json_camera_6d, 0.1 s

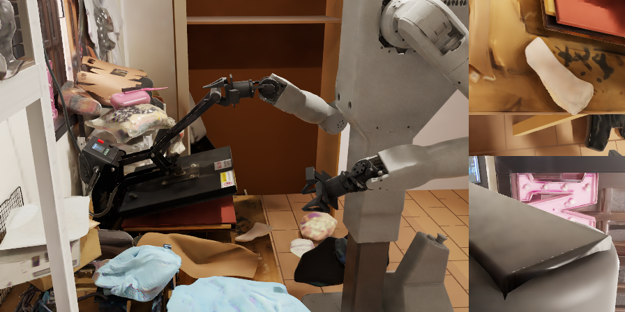R -93 -210 1585, -99 12 -3, -10 -94 -34, 41. L 211 132 1395, -71 39 58, 7 -79 61, 55. Base. Camera 819, 0 -94 -34
{"right": {"position": [-0.093, -0.210, 1.585], "rotation": [0.065, 0.334, -0.940, -0.099, -0.936, -0.339], "gripper": 0.041}, "left": {"position": [0.211, 0.132, 1.395], "rotation": [-0.698, -0.477, -0.533, 0.070, -0.787, 0.613], "gripper": 0.055}, "base": [0.000, 0.000, 0.000]}

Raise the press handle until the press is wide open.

{"right": {"position": [-0.080, -0.197, 1.592], "rotation": [0.060, 0.330, -0.942, -0.082, -0.939, -0.334], "gripper": 0.041}, "left": {"position": [0.211, 0.131, 1.395], "rotation": [-0.697, -0.478, -0.534, 0.069, -0.787, 0.613], "gripper": 0.055}, "base": [0.000, 0.000, 0.000]}
